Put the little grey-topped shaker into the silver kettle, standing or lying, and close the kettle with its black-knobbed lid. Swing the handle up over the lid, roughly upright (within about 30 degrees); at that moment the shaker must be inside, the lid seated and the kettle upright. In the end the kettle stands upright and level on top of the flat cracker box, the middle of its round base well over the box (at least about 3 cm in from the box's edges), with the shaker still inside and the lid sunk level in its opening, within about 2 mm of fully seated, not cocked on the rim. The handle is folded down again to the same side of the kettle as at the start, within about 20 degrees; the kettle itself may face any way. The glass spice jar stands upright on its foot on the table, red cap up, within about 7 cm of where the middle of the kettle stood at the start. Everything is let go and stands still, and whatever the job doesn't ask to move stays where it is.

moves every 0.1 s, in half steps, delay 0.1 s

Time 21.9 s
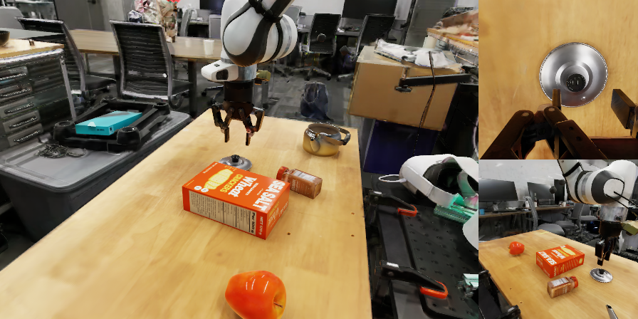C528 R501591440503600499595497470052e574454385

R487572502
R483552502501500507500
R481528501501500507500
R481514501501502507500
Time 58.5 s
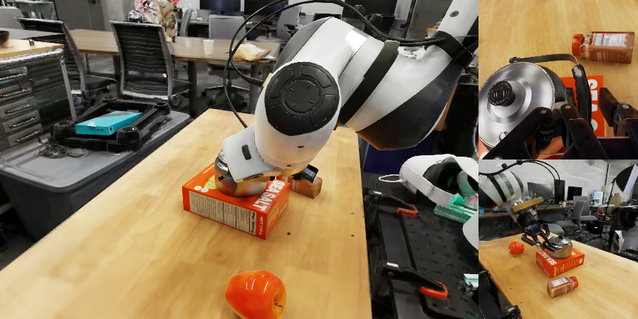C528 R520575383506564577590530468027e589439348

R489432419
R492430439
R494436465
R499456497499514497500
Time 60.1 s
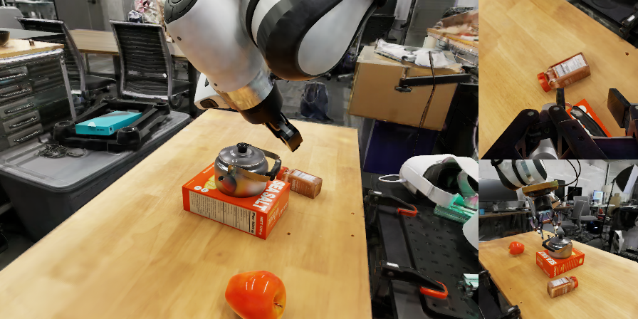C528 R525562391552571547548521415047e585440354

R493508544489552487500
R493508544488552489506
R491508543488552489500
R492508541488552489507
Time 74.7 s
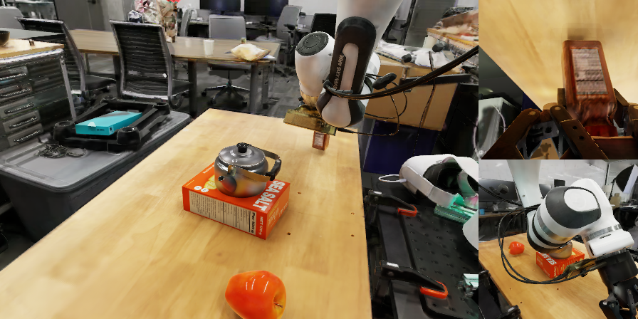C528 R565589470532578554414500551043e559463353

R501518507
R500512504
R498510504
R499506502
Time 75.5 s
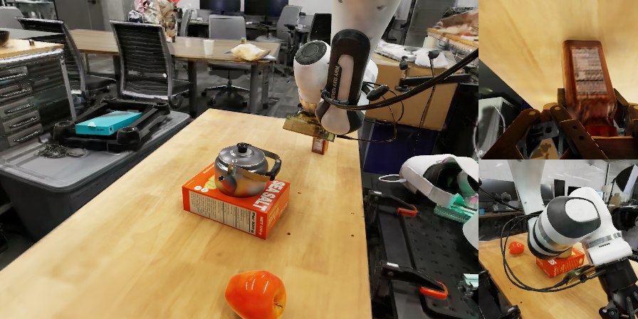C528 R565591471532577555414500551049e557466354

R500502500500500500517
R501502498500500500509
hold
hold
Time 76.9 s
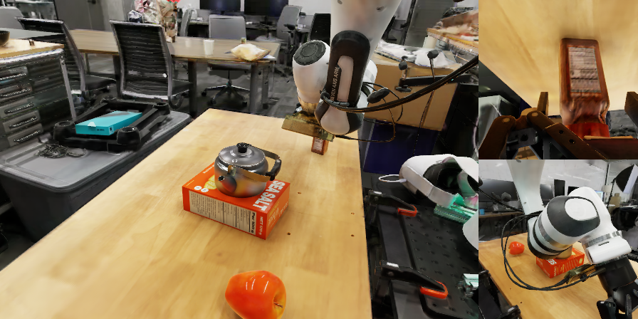C528 R563588470532576557413499550076e558465349

R478394434496504500506
R484390432493504501500
R497426446490504502500
R507462461488502501500
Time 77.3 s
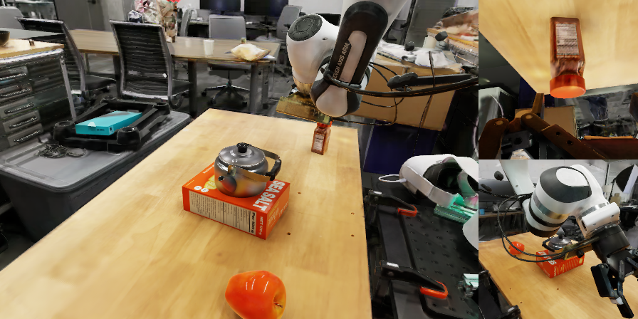C528 R557572464532574559414496551082e565459339

R518492475488500498500
R521500486488500496500
R517500489491500495500
R513498489491498495500
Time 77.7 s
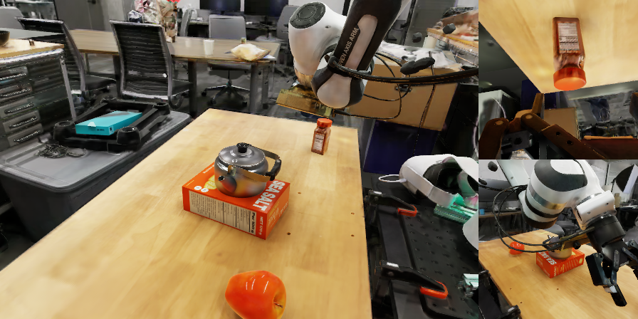C528 R558571462532575558414497551082e568456336

R507498490493498496500
R503498490494498499500
R499500493
R500500496
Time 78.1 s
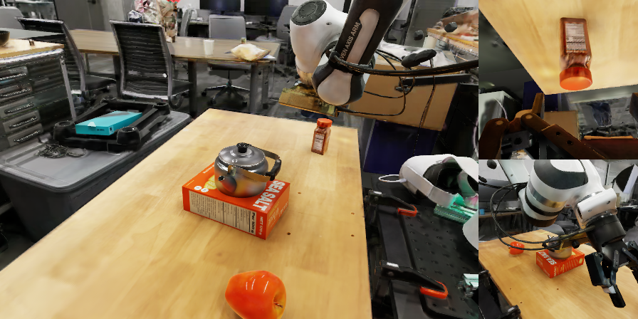C528 R559571461532577555414499551082e570455337

hold
hold
hold
hold
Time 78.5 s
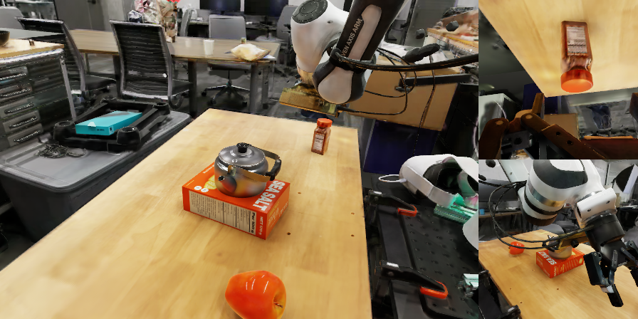C528 R559571461532577555414500551082e570454337

hold
hold
hold
hold
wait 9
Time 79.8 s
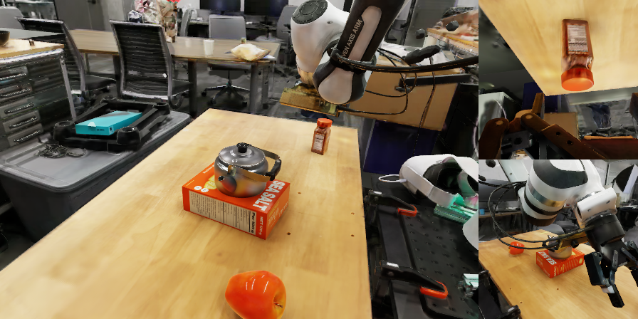C528 R560571461532577555414500550082e570454337

done
